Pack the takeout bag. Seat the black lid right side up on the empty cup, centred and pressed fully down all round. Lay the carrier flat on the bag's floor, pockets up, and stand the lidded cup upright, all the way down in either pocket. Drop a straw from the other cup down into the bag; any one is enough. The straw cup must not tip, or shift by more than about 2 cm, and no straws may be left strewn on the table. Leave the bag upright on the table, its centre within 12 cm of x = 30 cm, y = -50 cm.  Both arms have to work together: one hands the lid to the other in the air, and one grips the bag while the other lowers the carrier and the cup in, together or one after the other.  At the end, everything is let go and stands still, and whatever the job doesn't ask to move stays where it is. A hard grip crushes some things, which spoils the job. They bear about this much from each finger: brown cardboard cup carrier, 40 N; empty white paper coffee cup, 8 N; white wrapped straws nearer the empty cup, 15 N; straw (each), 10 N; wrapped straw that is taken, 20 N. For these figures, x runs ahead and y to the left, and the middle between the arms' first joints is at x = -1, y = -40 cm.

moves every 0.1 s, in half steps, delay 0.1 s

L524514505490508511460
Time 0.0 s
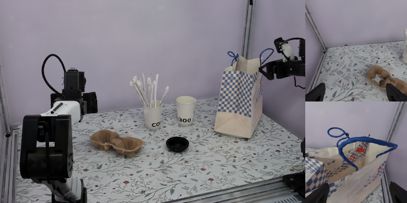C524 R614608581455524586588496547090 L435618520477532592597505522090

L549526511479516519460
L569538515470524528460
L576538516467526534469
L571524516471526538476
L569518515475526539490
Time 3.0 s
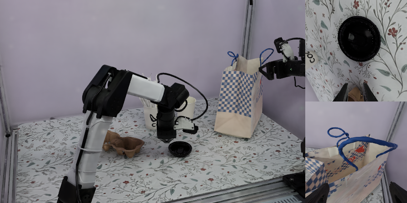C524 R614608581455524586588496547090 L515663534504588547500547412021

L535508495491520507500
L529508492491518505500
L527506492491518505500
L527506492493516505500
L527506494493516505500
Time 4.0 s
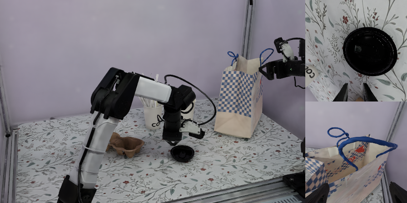C524 R614608581455524586588496547090 L520666535506591542487542410021

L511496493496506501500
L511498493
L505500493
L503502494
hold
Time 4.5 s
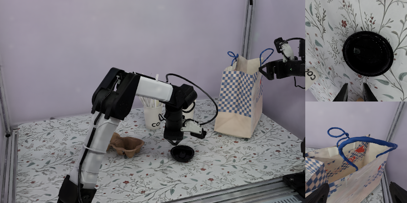C524 R614608581455524586588496547090 L522665534507591540484541410021

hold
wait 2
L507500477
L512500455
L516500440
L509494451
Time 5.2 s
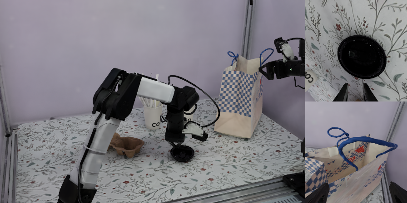C524 R614608581455524586588496547090 L524668530506592538481538410021

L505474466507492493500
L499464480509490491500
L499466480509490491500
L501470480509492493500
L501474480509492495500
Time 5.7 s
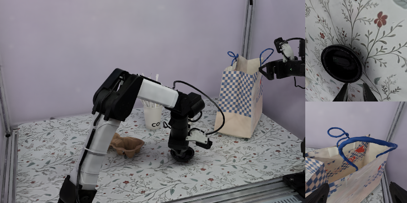C524 R614608581455524586588496547090 L526669522506593536481536409021

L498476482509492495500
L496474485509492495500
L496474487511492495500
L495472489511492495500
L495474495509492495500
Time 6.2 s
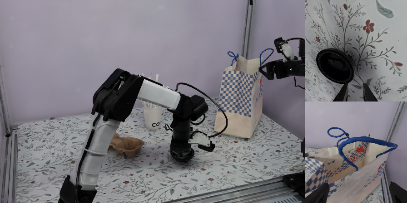C524 R614608581455524586588496547090 L527669518506593536481536409021

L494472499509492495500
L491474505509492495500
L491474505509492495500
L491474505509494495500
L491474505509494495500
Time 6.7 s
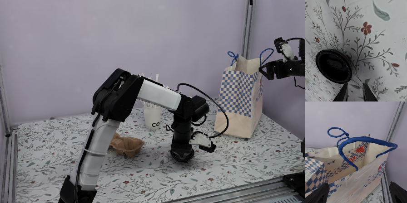C524 R614608581455524586588496547090 L528669517506593536481537409021

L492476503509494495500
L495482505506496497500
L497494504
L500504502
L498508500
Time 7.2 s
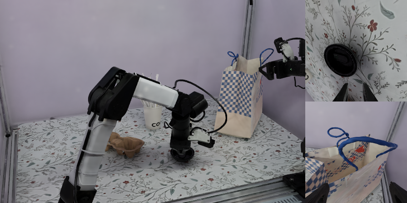C524 R614608581455524586588496547090 L527665518507591541485541410021

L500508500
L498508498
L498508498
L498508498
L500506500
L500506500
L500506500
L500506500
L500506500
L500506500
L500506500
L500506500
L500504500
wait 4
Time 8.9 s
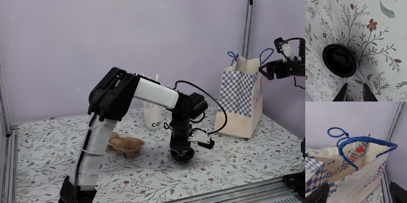C524 R614608581455524586588496547090 L526666518506591540485541410021

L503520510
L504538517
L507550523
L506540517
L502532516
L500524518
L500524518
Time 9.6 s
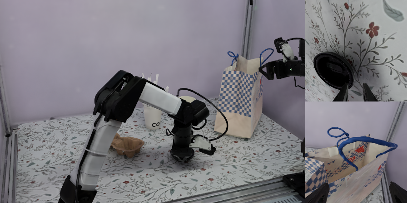C524 R614608581455524586588496547090 L528673520506591540484541410021

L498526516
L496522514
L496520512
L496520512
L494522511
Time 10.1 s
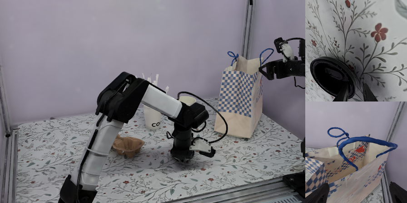C524 R614608581455524586588496547090 L529676522506591541484541410021

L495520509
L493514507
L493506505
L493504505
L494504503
